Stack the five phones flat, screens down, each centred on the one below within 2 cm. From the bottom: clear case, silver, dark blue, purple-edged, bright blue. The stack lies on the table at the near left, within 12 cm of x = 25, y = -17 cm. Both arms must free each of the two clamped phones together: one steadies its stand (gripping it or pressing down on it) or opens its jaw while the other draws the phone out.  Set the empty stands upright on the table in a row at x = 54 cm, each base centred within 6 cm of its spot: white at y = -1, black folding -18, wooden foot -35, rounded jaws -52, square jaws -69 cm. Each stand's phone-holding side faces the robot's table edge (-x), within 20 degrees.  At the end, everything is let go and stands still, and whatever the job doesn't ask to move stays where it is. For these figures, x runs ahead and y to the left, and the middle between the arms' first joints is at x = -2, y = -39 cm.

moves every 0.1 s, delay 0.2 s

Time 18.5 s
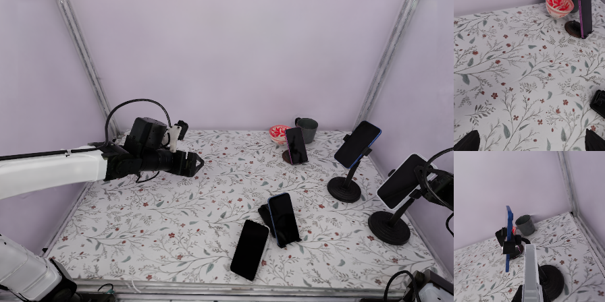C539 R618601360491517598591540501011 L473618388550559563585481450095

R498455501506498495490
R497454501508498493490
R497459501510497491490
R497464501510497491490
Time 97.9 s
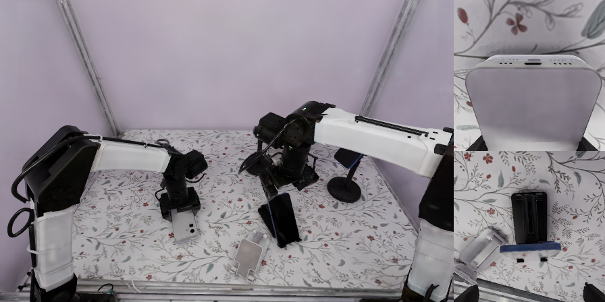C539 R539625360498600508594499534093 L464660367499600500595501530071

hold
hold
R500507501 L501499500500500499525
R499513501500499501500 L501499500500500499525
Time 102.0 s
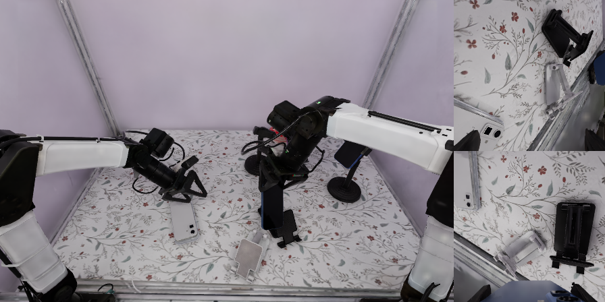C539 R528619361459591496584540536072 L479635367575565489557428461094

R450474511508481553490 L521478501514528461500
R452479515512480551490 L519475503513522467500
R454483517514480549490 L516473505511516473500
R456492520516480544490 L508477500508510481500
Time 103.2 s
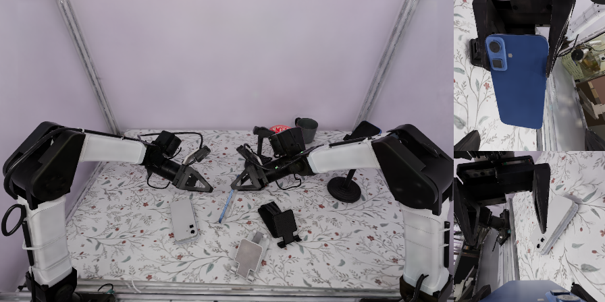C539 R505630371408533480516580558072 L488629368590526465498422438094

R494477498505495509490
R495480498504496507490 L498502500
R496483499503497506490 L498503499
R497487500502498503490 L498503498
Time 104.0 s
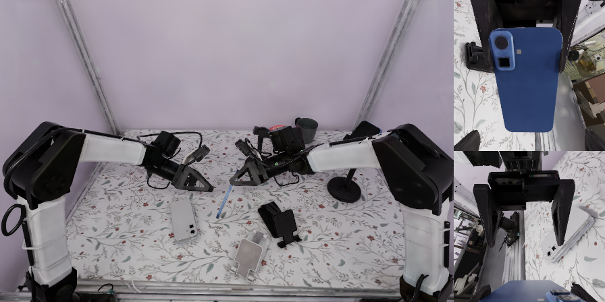C539 R503624371406526476506578562072 L488628368591523464495422438094

hold
L505501499499500502500
L509503499498499503500
L517505497497499504500
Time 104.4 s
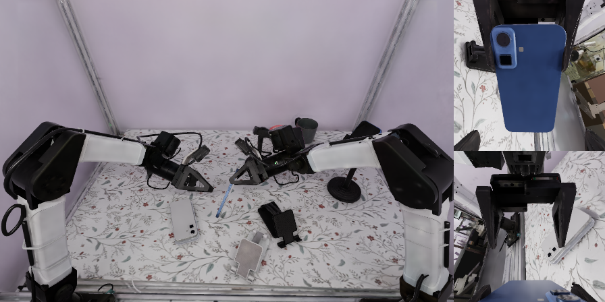C539 R503624371406526476506578562072 L488628368591523464496421438094

L523508497498499504500
L528510494500500503500
L529511495502500502500
R500498501 L525512497503499502500
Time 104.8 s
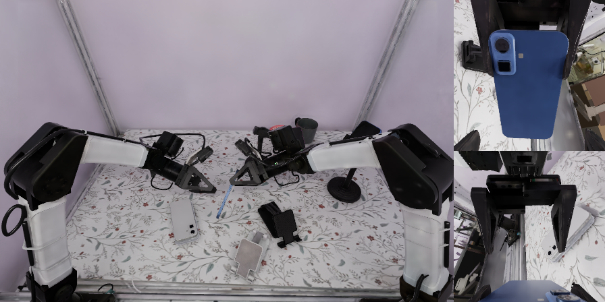C539 R503625370407526476506579561072 L492628367590523464497419441094

L522512498504499501500
L515510501504498501500
L510508503503498501500
L506508504503498502500
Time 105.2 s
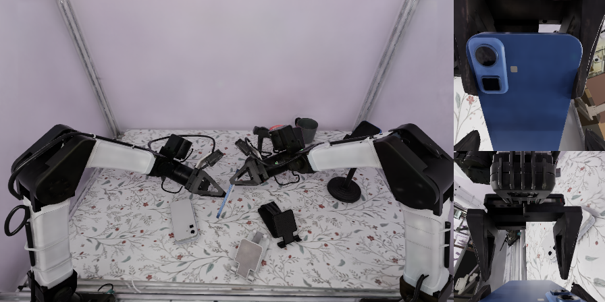C539 R503624370407526476506578562072 L498629364590523462495420441094

L505508504502498502500
L504508503502498502500
L504508503502498502500
L504508502501499502500
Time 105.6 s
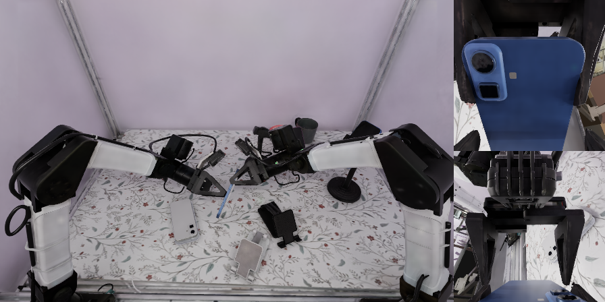C539 R503624370407526476506578562072 L499629364590522463495421439094

L503506500
L502503500
hold
L500497500
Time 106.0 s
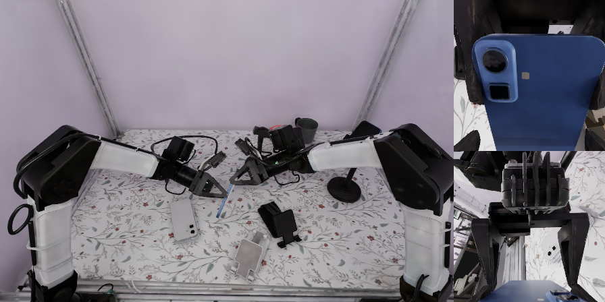C539 R503624371407527476507578562072 L500632365590524464497421439094

L500497500
L500497500
L500497500
L500497500
L500497500
L500497500
L500497500
L500497500501500500462
L500498500501500500462
L500498500501500500475
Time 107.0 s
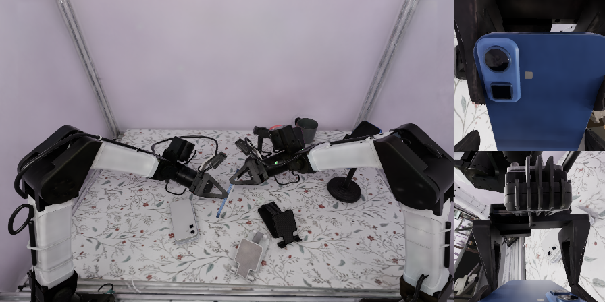C539 R503624371407527476507578562072 L500632365590525464497421439087

L500499501501499501485
L500499501501499501485
L500499501501499500485
hold
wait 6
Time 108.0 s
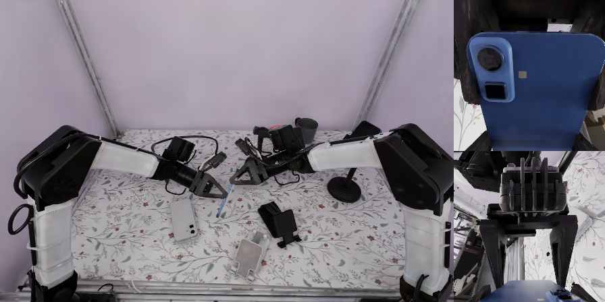C539 R503624371406527477507578563072 L500632364590524463497421439072

hold
hold
hold
hold
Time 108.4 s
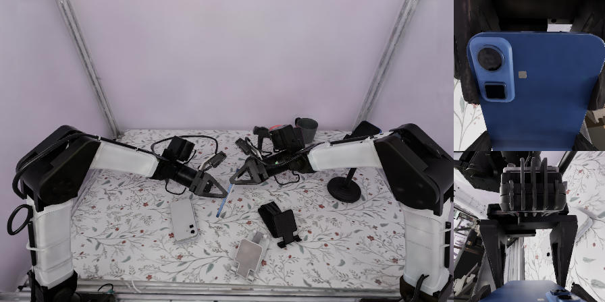C539 R503624371406527477506577563072 L500631364590525464497421439072

hold
R500501499499500500523
R500501499499500500523
R500501499500500500520
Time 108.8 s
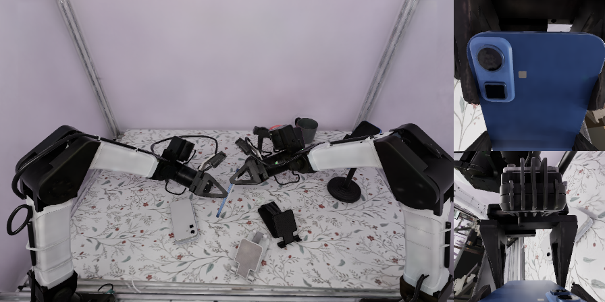C539 R503624371406526477506578563073 L500631365590525464497421439072

R501503501 L500497498
R501504501 L500496497499503498490
R501504501 L500496497499503498490
R500504501 L500496497499503498490
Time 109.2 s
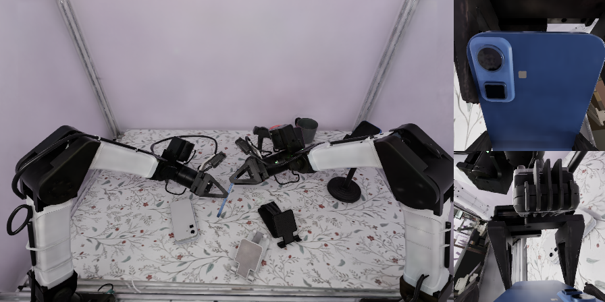C539 R503623371406525476505578562093 L500632365590527467500422437072

R501504501 L500496497499503498490
R510500502503499500500 L500496497499502498490
R519496503506497502500 L500497498
R537493509506499500500 L500498499
R553490515505501498500
R566484521503507493500 L495501504499495506490
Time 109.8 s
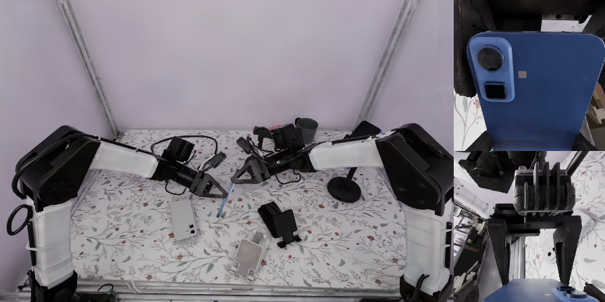C539 R505623371406526476504576565093 L500632365590525465498422438072

R570478523502511489500 L491505508498489512490
R570470528502516484500 L480502508495481522490
R569467534503521479500 L470498508494474530490
R566470544506528475500 L460496505491468536490
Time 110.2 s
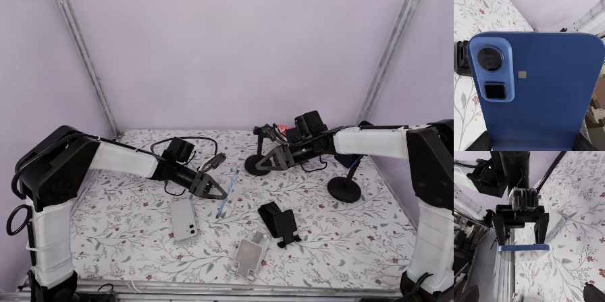C539 R525616381406531488515571569093 L500633364590528466502420440072

R565476550507533471500 L454502504489465540490
R561490555509536469500 L452515503486462543490
R557499561510539468500 L450525503484461545490
R553518565510541469500 L450529502484461545490
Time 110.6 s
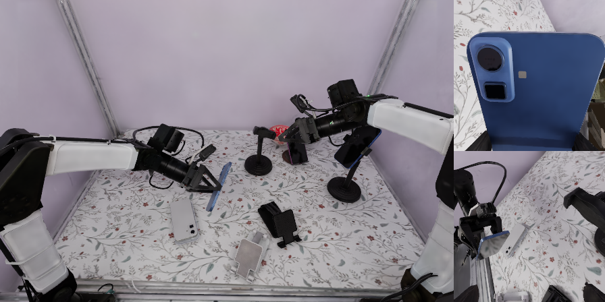C539 R543602395414548518545556570093 L492625365586549485535423447072

R551530568510542469500 L452525503486461544490
R546545570512540472500 L455521503489462543490
R542558573512537474500 L455520504491462542490
R535574568509531478500 L454526503492462543490
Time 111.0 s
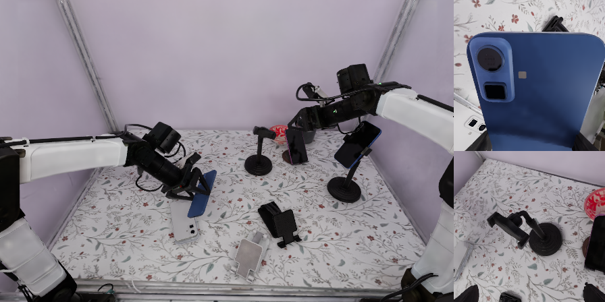C539 R557603412442564551579530553093 L481631364564577498574438476072

R533583563506527481500 L453534502491462543490
R529568550505521486500 L457548501490466544490
R524549539506516491500 L460557498489470543490
R517526526506511495500 L467556499493477535490
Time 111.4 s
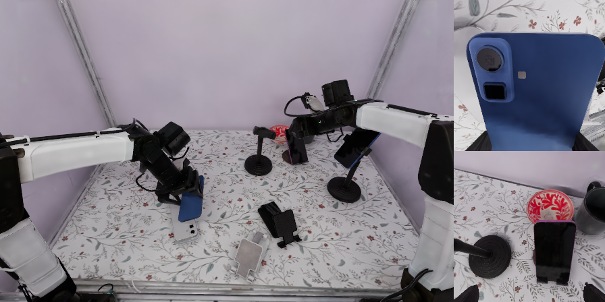C539 R566622428471569567594508533093 L474636363535594504594465505072

R511514517505508497500 L473551501497484526490
R507513511502506498500 L478536503502489518490
R507517507499505498500 L481528505504493513490
R506519505498505498500 L482521503504495512490
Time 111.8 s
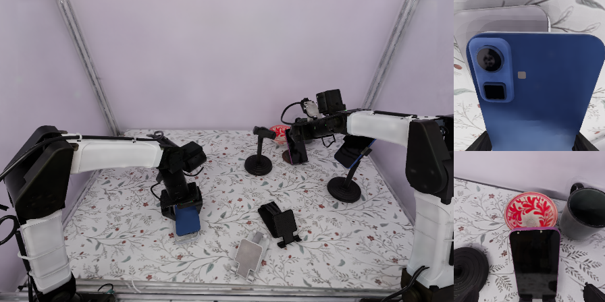C539 R569627435479566572596502526093 L469651362510599495596492525072

R506519505498504498500 L482517503504497511490
R505518504498504499500 L482514502503497511490
R504514502498503499500 L482513501503497511490
R502507500 L482513500503497511490
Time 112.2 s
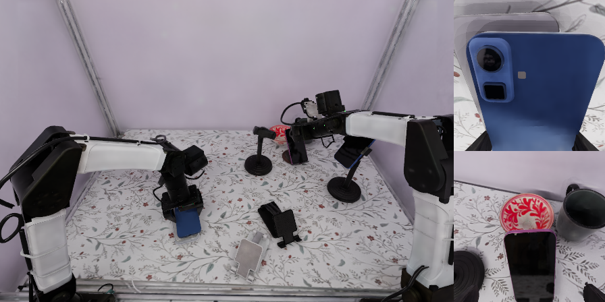C539 R570628436482566573597501524093 L469654363509600497596493528072

L481513500503498511490
L483511500502498510490
L487507502502499508490
L491503504503499506490
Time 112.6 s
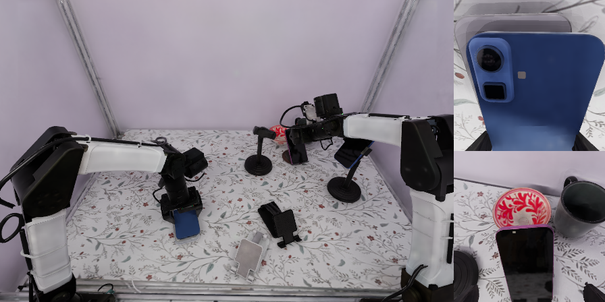C539 R570631436484567573598500521093 L467656362505600497596496529072

L494500503502500504490
L496499501
hold
hold
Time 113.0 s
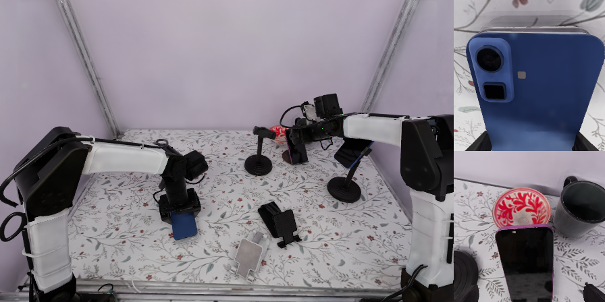C539 R570631436484567573598500521093 L465658363500600500595500530072

R498503504500498499500 L500499500500500500523
R496507509501497499500 L500499500500500500523
R493512515501496498500 L500499500500500500520
R491514520502494497500
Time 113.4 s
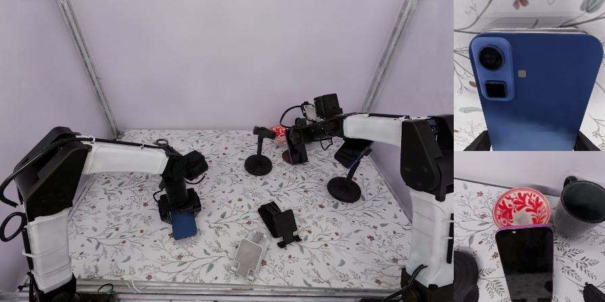C539 R570632436484567572598500521093 L465658363499600500595501530083

R489511524503494497500 L501489499
R489505526504495498500 L501479499
R489502527505496499500 L503466498499500498500
R491502527505497500500 L507454499499499496500
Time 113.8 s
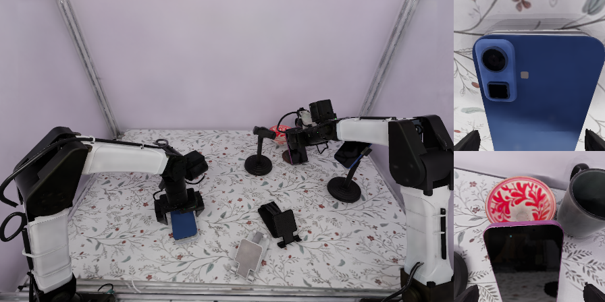C539 R570640440485570570597498523093 L464657363498600500595502530094

R491503524504497500500 L511459504499497493500
R492502521503497500500 L514468506499495491500
R493497516503497500500 L510481504498496492500
R494492511503497501500 L507489501497497494500
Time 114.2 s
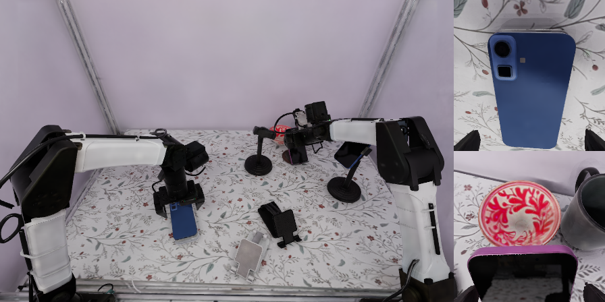C539 R568644446484569571597497524093 L466649364499600500595501530094

R495490507503497501500 L505491500498498495500
R495490506503497500500 L505491502499498496500
R495490506503497500500 L505492503499498496500
R495490506503497500500 L505492503499498496500
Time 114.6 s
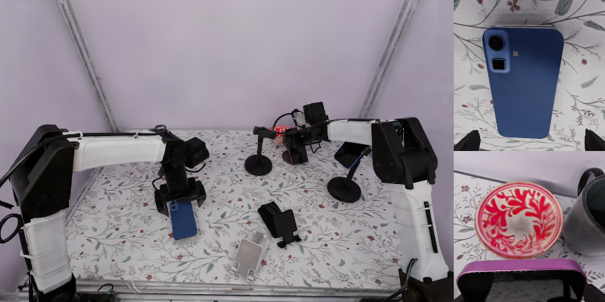C539 R568645448484569571597497524093 L467647364501600499595499531094

R496491506503498501500 L504493503500498496500
R497494504 L502496501
R498499502 L501498500
L501498499
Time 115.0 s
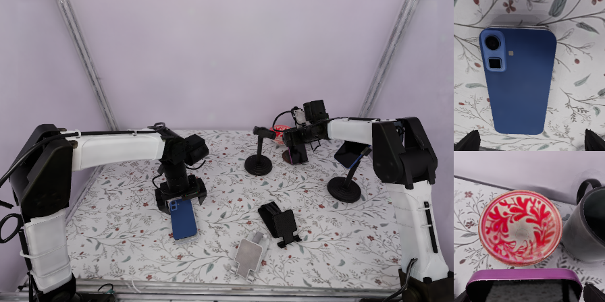C539 R567643449483567573597496525093 L468645365504600498594497533094

hold
hold
hold
hold
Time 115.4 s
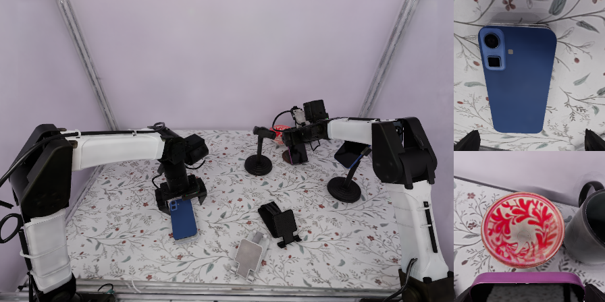C539 R567643449482567573596497526093 L469645364505600498594496533094

hold
hold
L499502500
L499502500
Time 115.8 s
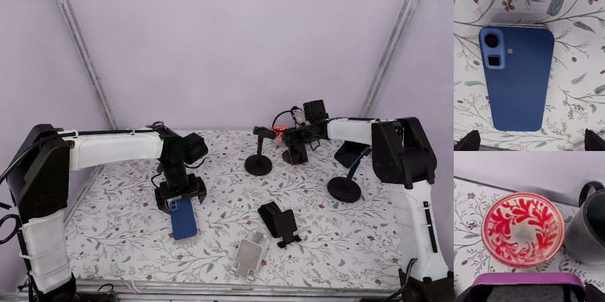C539 R567643449482566573596497526093 L469644365505600499594495533094

R500500500500500500462 L508497500495500495500
R500500500500500500462 L518491502490499489500
R500500500500500500476 L531478515485495479500
R501500499500501499485 L540468529481491471500
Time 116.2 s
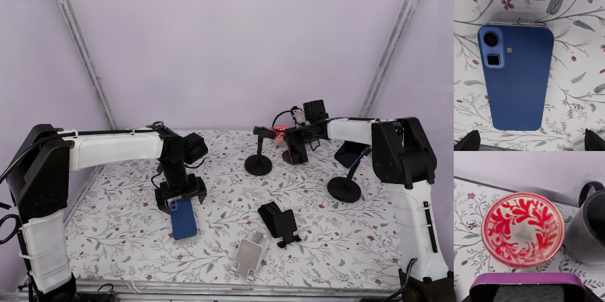C539 R567643449482566573596497527075 L469644364507600497594494534094

R501491500500501499485 L542467535477489467500
R501483500500501499485 L540468532473488464500
R501467499 L540468527470488463500
R501453498 L541467525469488461500
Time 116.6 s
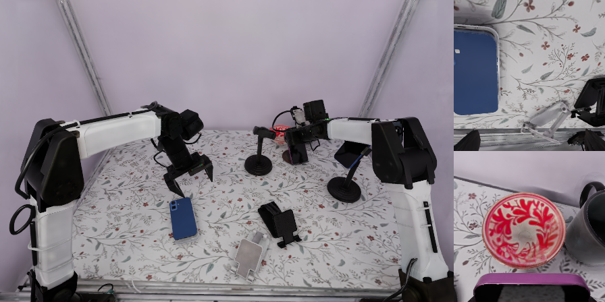C539 R567643449482567572596497527071 L479633376535593489585473545094

R501441478 L542465528468487461500
R501433458 L542463530467486462500
R495429434502498500490 L542464534472488464500
R488424421504495501490 L541466537478490465500
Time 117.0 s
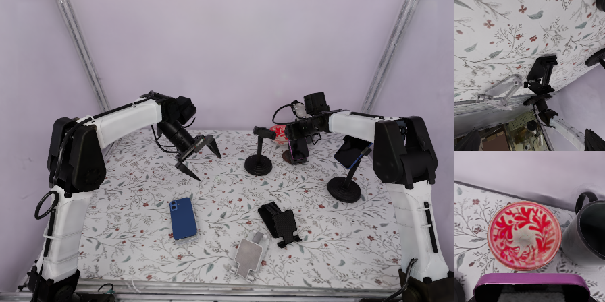C539 R566636448482568571596497527071 L489624387566571476566461564094

R480429417511489504490 L534472532486494471500
R475442418515483505490 L528477528493497477500
R468456422520476507490 L518484519497499484500
R458460431526471509490 L511491513498501489500
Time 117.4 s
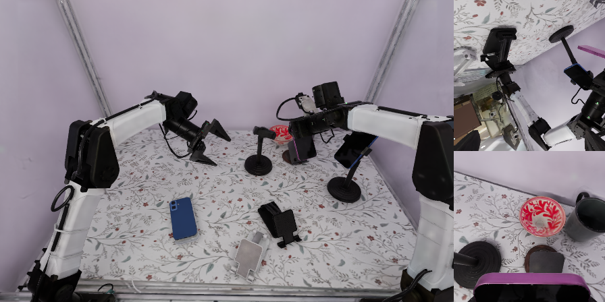C539 R563618426477566572594497534071 L499616397585546474546460579094

R447461445533466511490 L507497507498501492500
R440460455537464512490 L505500505499502494500
R436461468540464513490 L504502505499502495500
R435463476541465513490 L503503504499502496500
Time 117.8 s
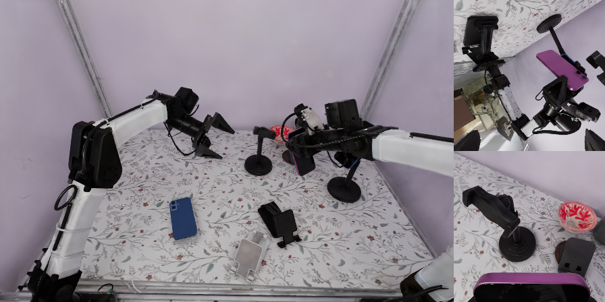C539 R552614403454552572583495556071 L502612400589539475541457580094

R434465482541466514490 L503503504499502496500
R433470486541467514490 L501502503
R433479488540470513490
R434482486540472513490 L500497501
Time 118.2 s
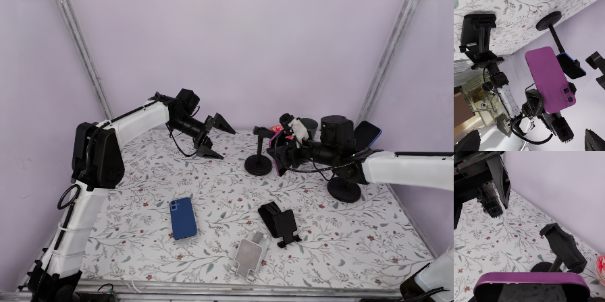C539 R533610397428526564562483577071 L502613400589536473541458581094

R447476482535478513490 L501497500
R459465481531483513490
R478455485525489512490
R490454490520494510490
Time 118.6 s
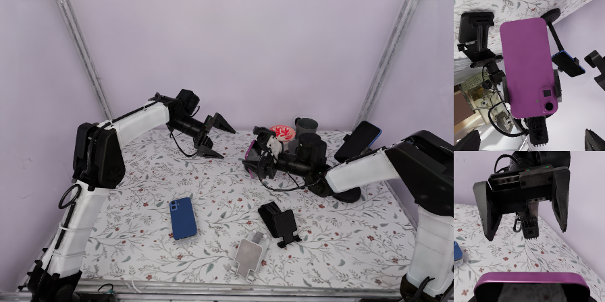C539 R515618395412508547543468585071 L502613401590534473541457581094

R497464494514497507490
R499475495509498505490
R500480496507499504490
R500481497507499504490
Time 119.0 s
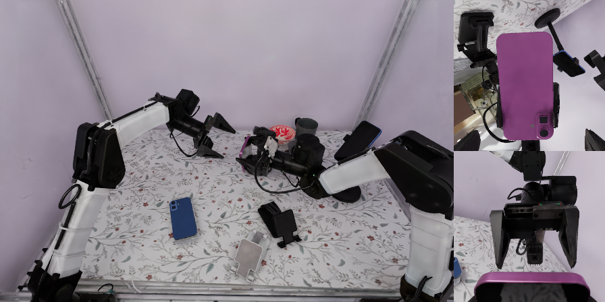C539 R510612393409496542539459582071 L502613401590534473541457580094

R500483497506499503490
R500486498504499502490
R500490499503500501490
R501492499
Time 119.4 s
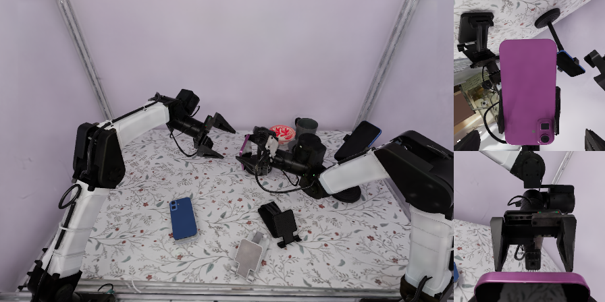C539 R510609392409493540539457581071 L502613401590534473541457580094

R501494499
R501495499
R501495499
R501496499
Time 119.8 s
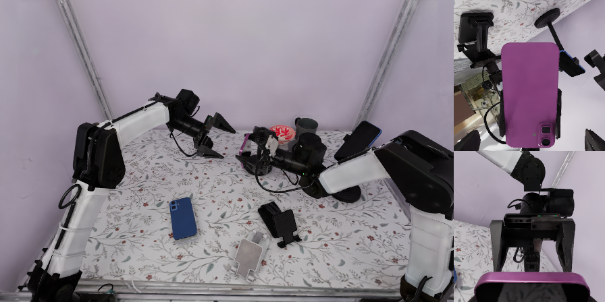C539 R510608392409492540539456580071 L502613401590534473541457580094

R501498499
hold
R500503500
R500504500
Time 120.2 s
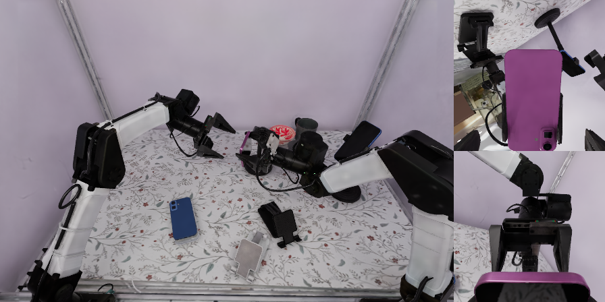C539 R510606392409490540540455580071 L502613401590534473541457580094

R500504500
R500504500
R500504500
R500504500
R500504500
R500504500 L505501498499500500500
R500504500 L511502496497500499500
R500504500 L519504494497501499500
R500504500 L525504493496502498500
R500504500 L530503490498502497500
R500503500 L531506491499502498500
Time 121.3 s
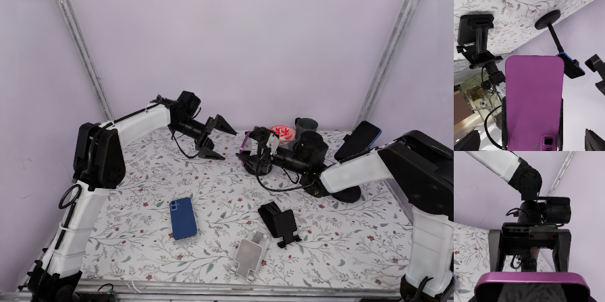C539 R510606392409490540540455580071 L504614401590534473541457581094

R500503500 L526509493
R500503500 L523506496500501498500
R500503500 L515507499
R500502500 L509508501
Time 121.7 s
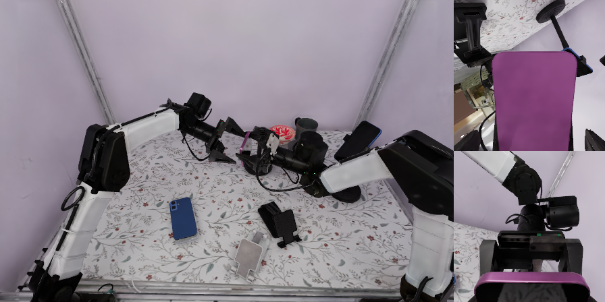C539 R510606392409490540540455580071 L513615397590532470542456579094

R500502500 L504509502
R500502500 L503509502
L503510501497499501500
L502510501497499502500
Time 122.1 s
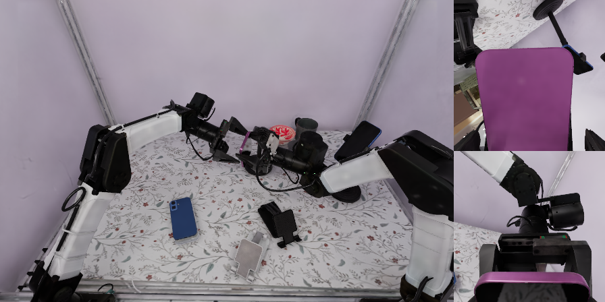C539 R510606392409491540540455580071 L515614397590531470542454578094

L502510500
L502506500
L502506500
L502505500
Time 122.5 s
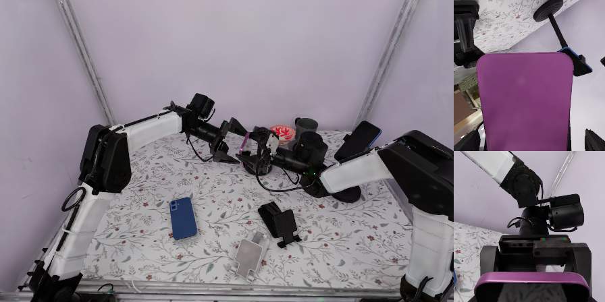C539 R510607392409491540539455580071 L515615397590531471541455579094

L501503500
hold
L500496500
L500496500
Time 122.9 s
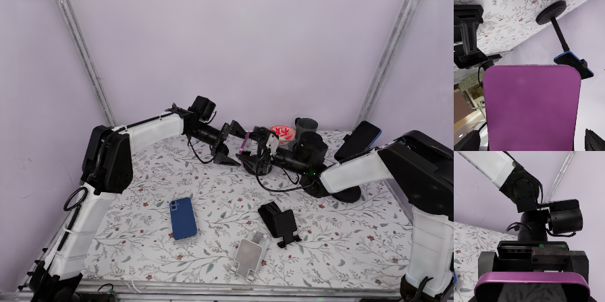C539 R510607392409491540539455580071 L516617397590532470542457580094

L500496500
L500496500
L500496500
L500496500
L500496500
L500496500
L500497500
L500498500
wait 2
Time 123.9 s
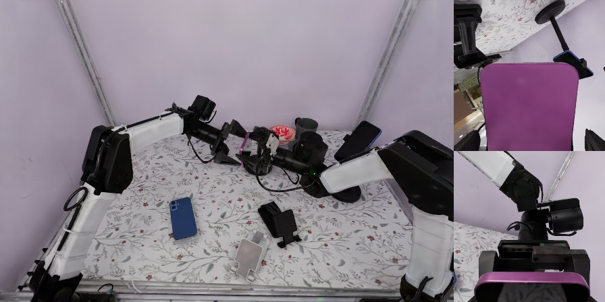C539 R510607392409491540540455580071 L516617397590532470542456580094

hold
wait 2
L499500499500500500462
L499500499500500500462
L499500499500500500475
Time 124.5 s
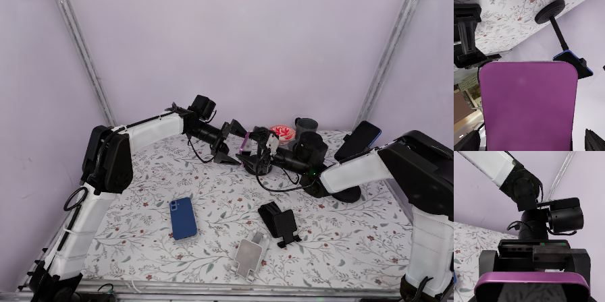C539 R510607392409491540540455580071 L516617397590531470542456580087

L500499500500500499486
L500499500500500499486
L500499500500500499486
hold
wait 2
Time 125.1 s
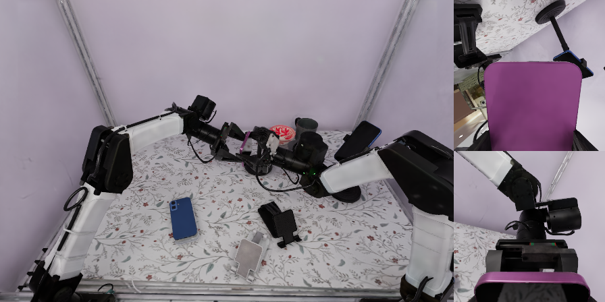C539 R511607392409491541540455580071 L516617397590532470542457580071

hold
L499498500
L499497500
L499497500
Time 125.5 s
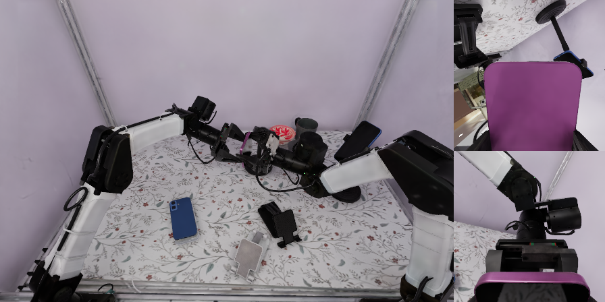C539 R511607392409491541540455580071 L516617397590531470542457580071

R500498500 L499497500
L499497500
L499497500
L500497500
L500497500
L499497500
L500497500
L500497500
L500497500
L500498500
R500499500500499501524 L500498500
R500499500500499501524
